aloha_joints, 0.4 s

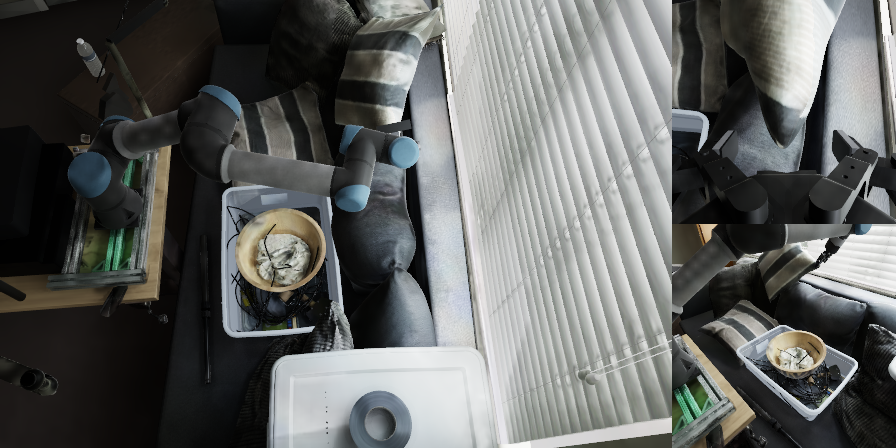R joints -196 -30 30 -83 -54 -116, 877 39 504, 6 59 -80, 99 8 14, 84. Camera 649 -805 1712, 3 45 -89, 100 -8 -1
[-3.421, -0.524, 0.529, -1.444, -0.939, -2.019, 0.98]

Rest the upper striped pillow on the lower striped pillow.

[-3.362, -0.549, 0.638, -1.579, -0.932, -1.935, 0.99]
